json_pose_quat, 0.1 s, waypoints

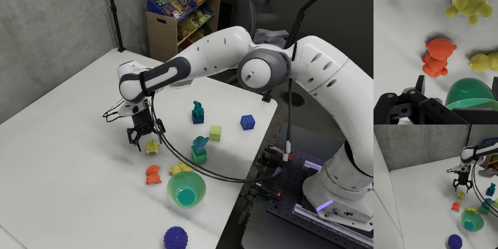R 652 105 123, -41 31 -86, -62 -78 1, 88. Camera 257 523 892, 32 -58 -75, -88 -47 0
{"arm": {"position": [0.652, 0.105, 0.123], "rotation": [0.081, -0.910, 0.318, 0.252], "gripper": 0.088}}

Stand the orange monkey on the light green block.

{"arm": {"position": [0.660, 0.112, 0.099], "rotation": [0.091, -0.903, 0.336, 0.252], "gripper": 0.087}}
